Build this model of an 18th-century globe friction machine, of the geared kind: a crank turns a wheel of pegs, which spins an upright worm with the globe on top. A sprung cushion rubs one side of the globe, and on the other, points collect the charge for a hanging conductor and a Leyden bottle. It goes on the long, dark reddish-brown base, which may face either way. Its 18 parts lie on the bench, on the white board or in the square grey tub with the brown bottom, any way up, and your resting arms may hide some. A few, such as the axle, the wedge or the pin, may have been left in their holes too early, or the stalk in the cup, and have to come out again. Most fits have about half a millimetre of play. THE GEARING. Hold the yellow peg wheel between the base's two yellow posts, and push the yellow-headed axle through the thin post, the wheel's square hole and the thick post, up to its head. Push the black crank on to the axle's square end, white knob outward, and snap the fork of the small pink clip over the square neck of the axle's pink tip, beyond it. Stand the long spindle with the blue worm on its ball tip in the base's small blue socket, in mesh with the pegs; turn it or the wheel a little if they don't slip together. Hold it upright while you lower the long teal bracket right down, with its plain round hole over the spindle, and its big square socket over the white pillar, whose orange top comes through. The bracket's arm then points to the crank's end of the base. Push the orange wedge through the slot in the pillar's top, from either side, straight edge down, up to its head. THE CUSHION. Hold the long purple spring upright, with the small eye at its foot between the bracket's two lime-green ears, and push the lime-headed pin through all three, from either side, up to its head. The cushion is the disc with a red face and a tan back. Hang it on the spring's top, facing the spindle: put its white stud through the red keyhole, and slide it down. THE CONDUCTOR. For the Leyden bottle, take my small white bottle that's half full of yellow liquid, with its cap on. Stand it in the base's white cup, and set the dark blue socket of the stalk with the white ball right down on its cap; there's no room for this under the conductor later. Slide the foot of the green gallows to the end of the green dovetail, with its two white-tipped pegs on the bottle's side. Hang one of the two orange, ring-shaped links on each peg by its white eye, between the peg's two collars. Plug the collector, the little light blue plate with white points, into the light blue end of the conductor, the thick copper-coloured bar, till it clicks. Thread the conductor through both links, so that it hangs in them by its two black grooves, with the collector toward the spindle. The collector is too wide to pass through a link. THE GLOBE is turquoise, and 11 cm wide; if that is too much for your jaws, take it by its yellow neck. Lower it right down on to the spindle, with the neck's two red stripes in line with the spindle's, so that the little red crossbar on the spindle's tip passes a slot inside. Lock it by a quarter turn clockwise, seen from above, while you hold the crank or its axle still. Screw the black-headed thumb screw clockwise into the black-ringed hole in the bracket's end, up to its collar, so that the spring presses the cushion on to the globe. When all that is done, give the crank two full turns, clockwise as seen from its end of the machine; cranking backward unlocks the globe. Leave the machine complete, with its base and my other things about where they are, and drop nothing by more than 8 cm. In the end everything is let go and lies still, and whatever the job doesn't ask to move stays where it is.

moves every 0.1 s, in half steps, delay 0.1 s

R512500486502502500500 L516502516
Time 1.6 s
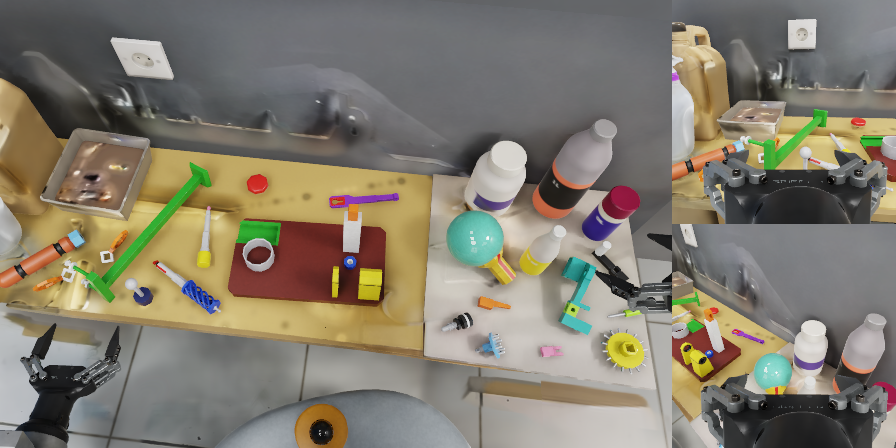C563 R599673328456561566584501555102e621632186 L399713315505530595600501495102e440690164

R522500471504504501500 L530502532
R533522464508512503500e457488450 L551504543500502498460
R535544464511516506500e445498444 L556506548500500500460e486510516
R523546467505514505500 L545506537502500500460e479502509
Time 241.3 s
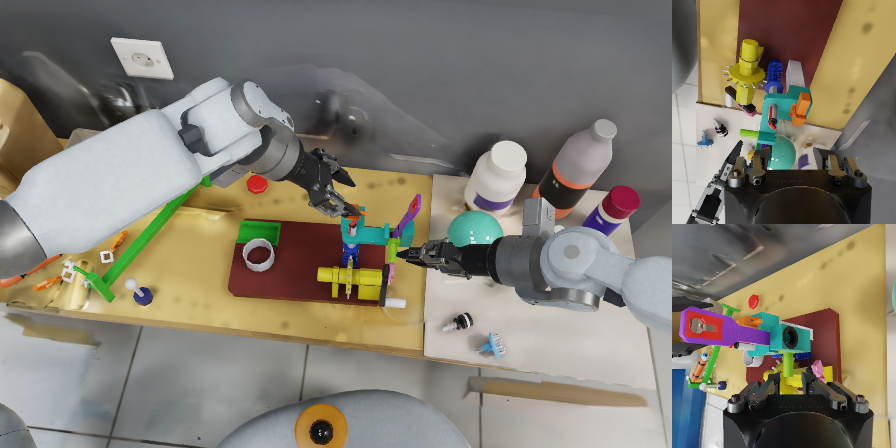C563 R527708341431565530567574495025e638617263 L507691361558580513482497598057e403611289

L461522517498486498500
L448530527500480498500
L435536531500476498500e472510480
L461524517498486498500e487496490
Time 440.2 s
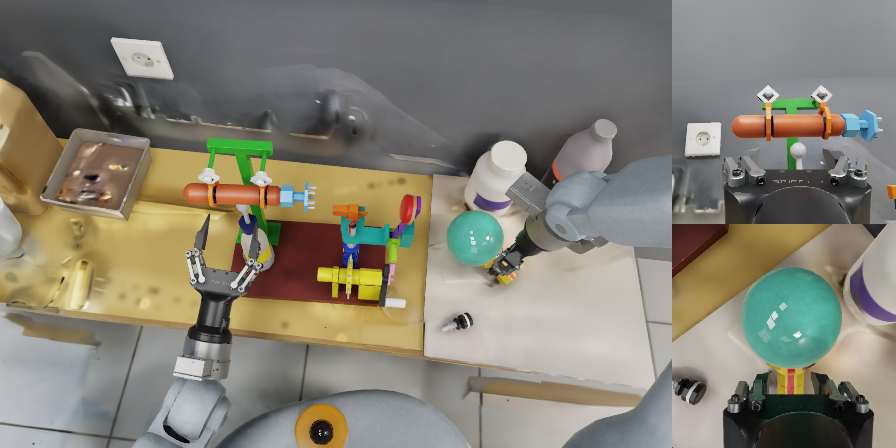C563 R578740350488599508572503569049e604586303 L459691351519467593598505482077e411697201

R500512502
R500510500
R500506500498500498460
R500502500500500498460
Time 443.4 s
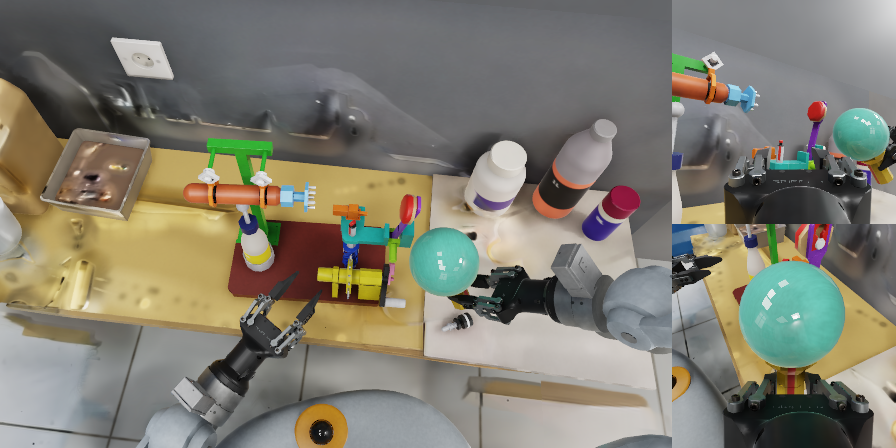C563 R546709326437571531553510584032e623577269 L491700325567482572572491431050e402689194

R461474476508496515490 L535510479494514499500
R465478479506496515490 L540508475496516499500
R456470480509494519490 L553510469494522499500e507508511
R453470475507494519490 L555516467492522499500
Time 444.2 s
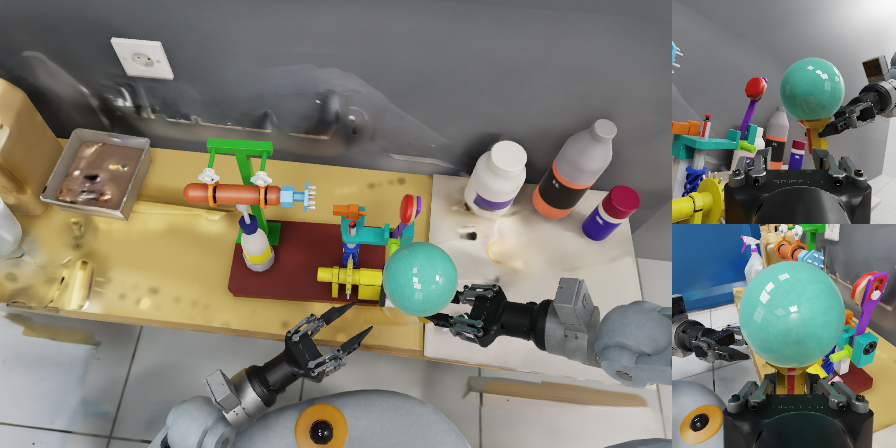C563 R531700318420550532543512590032e629584266 L512705313585487551549482414050e403691200

R499496504 L538504489494516497500
L531502496496512499500
R498496502 L525504495496510499500
R498496502e508510483 L517502496498508500500
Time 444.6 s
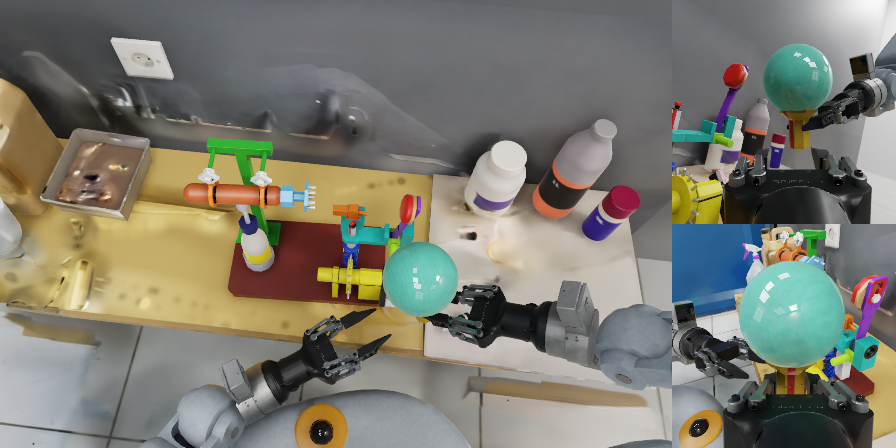C563 R531699318419548532543512590032e630586264 L519705310590488542539478411050e404693204

Re511512481 L512504500498506500500
L512500502498506500500
L512500502496506499500
L512500502498506500500
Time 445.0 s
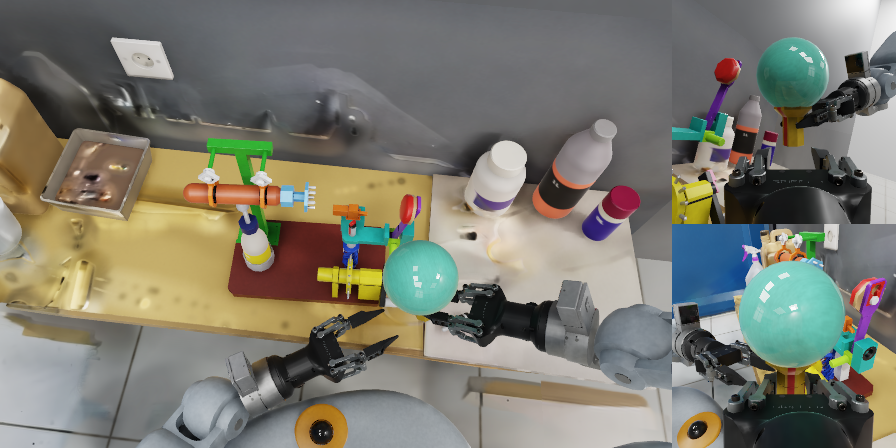C563 R531699318418548533543511590032e631587262 L522706310592489538534476409050e405695207

L512500502498506500500
L510502501
Re508510485 L510500501498504498500e511508508
Re508510487 L506502501
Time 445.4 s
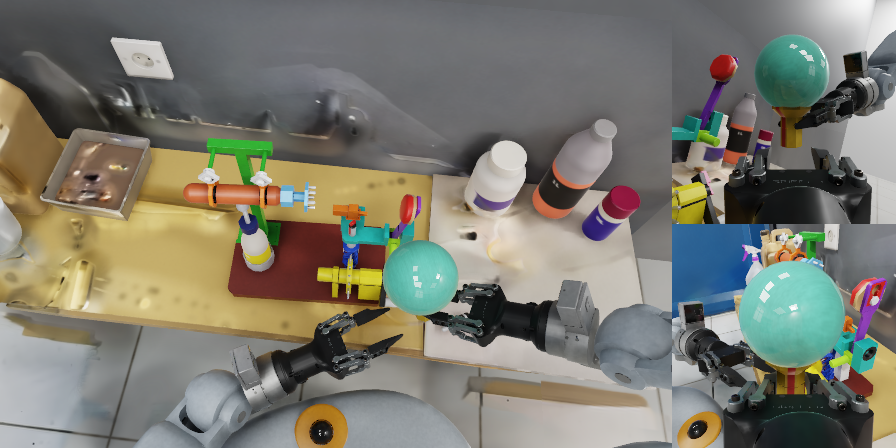C563 R531699318419548533543511590032e631588262 L524705310593489535531475408050e406695209

L499500506
L497502504
hold
hold
hold
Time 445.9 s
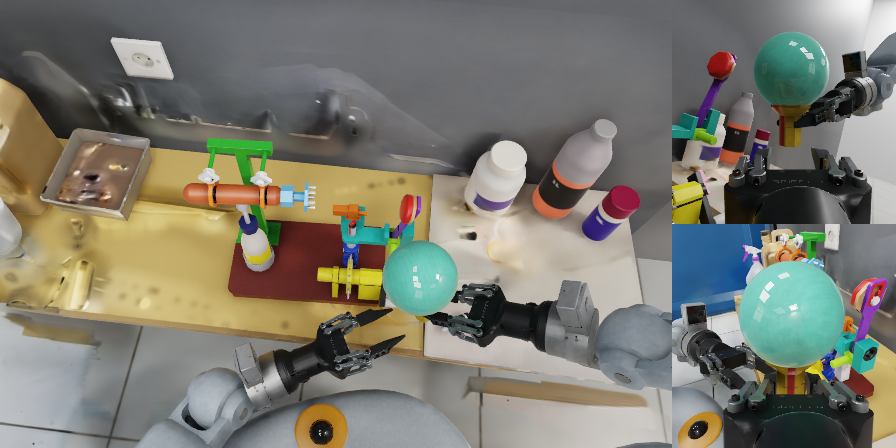C563 R531699318418548533543511590032e632589261 L524706310593488534530475408050e407696210

hold
hold
L513496506502500502500
L527492512
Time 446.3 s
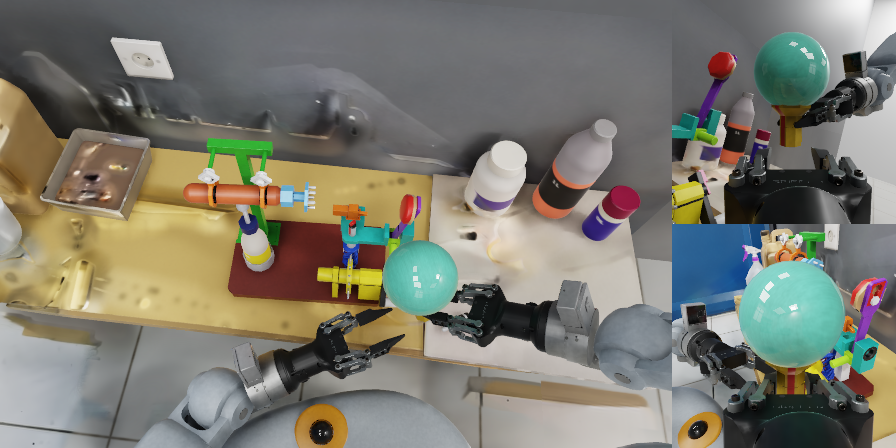C563 R531699318418548533543511590032e632589260 L525706311593489534531475408050e407696210

L535488513502502502500
L533488511
L519492507
L518498504
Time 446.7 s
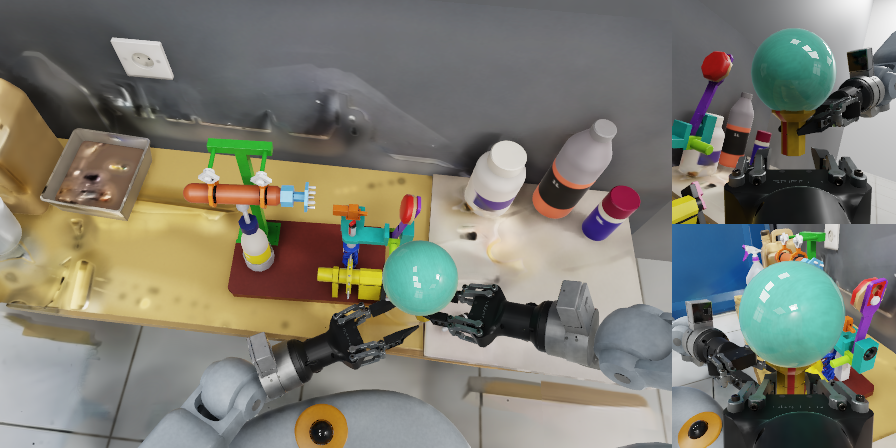C563 R531699318418548533543511590032e632589260 L530704314594489534531476408050e410698214

L520500505
L520498505
L512502502
L510502501
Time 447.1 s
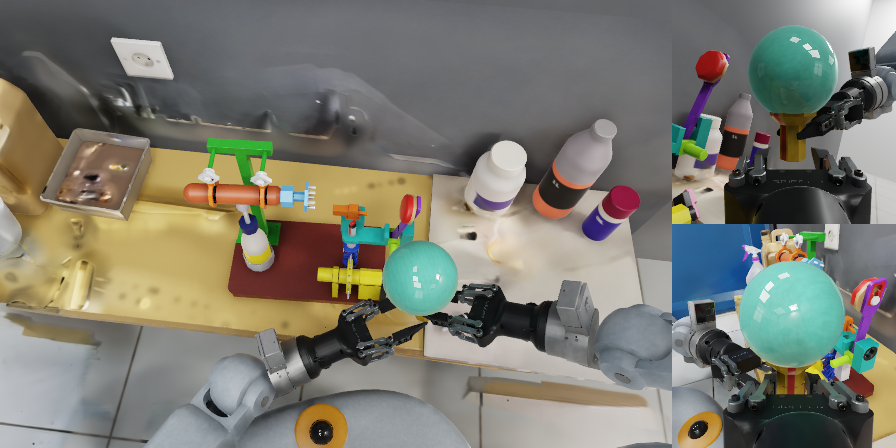C563 R531699318418548533543511590032e632589260 L533703315594489534530476408050e412699216

L514502502
L516500504
L516500504
L510502501
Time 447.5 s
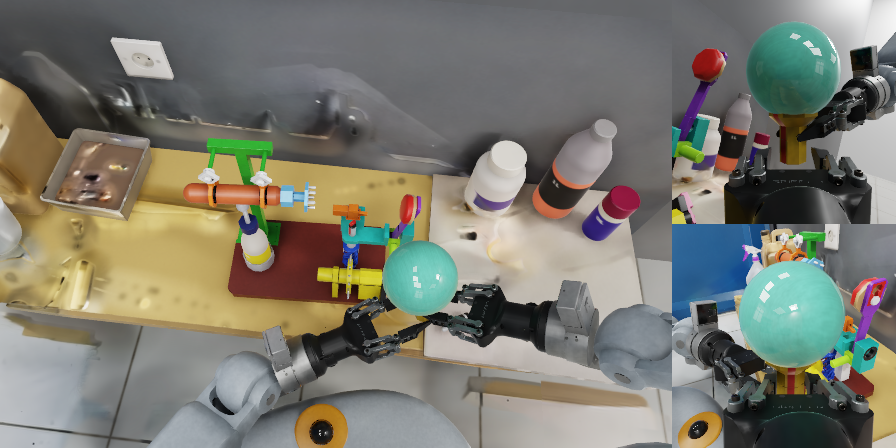C563 R531699318418548533543511590032e632589260 L536703316594489534530476408050e414700217

L504502499500502502460
L502504498500502502460
L500502498500500500462
L500504500500500500469
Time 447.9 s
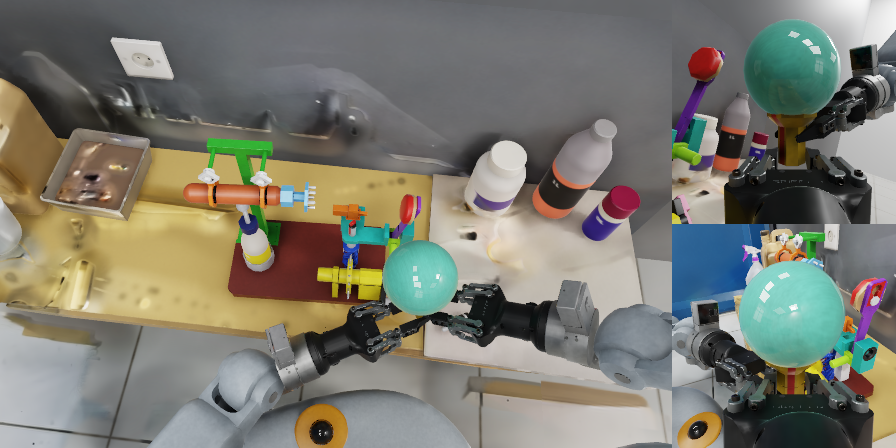C563 R531699318418548533543511590032e632589260 L537703316594489533530476407032e414700218

L500504500500500500469
L500504502500500502469
hold
hold
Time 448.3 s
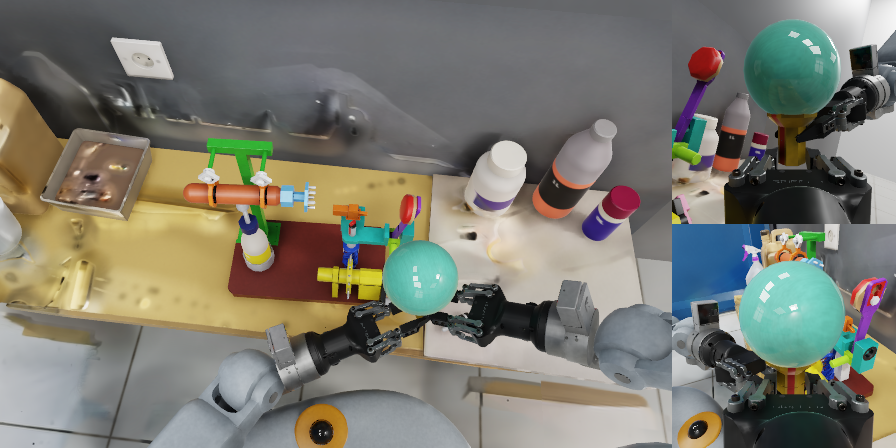C563 R531699318419548533543511590032e632589260 L537703316594489533530477407032e414700218

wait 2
Le480488515
Le459476535
Le452470544
Le451466550
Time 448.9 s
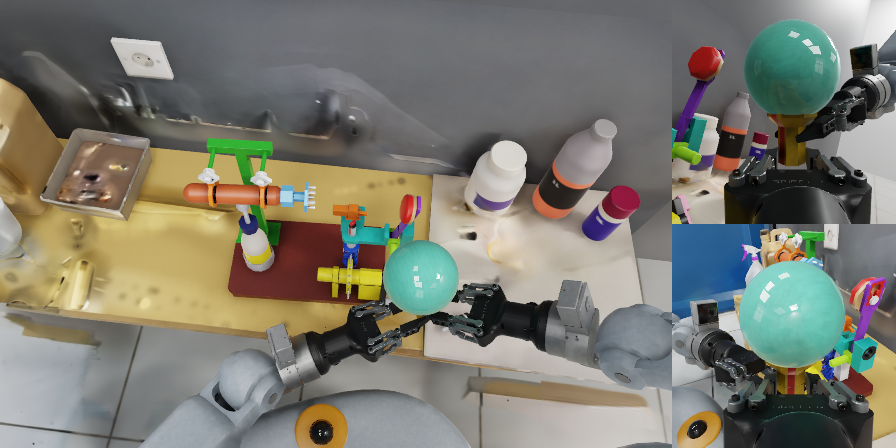C563 R531699318419548533543511590032e632589260 L537703316594490533530477407032e410698222

Le450460556
Le449456562
Le450452566
Le452448570
